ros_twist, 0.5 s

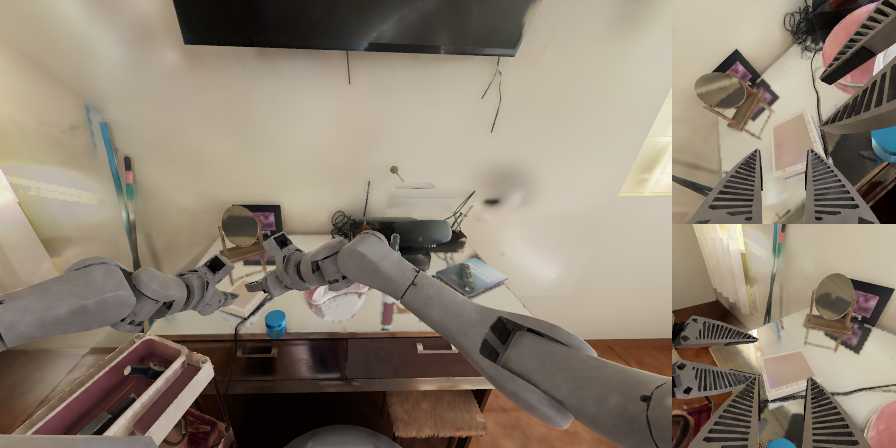R 360 236 152, 54 63 -56, 76 -64 1, 59. L 360 329 125, 79 -1 -61, -41 -74 -53, 59. Base. Camera -238 25 626, 89 0 -45, 0 -100 0

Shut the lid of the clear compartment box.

right_twist: {linear: {x: 0.000, y: 0.000, z: 0.000}, angular: {x: 0.00, y: 0.00, z: 0.00}}
right_gripper: {position: 0.060}
left_twist: {linear: {x: -0.011, y: -0.004, z: -0.011}, angular: {x: 0.00, y: 0.03, z: -0.01}}
left_gripper: {position: 0.060}
cmd_vel: {linear: {x: 0.000, y: 0.000}, angular: {z: 0.000}}
